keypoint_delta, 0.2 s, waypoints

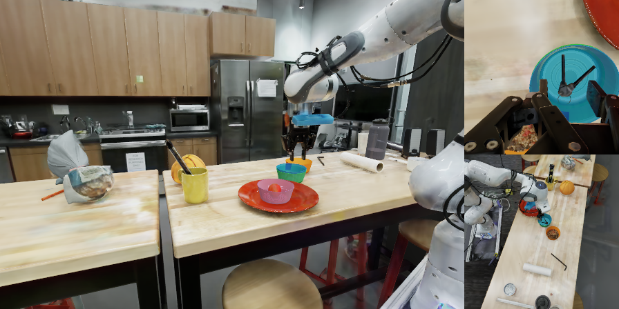R 255 229 855, 3 100 3, -98 3 -18, 46. Camera 330, 0 24 97, 100 1 0

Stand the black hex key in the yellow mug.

R502494502502501495486498494
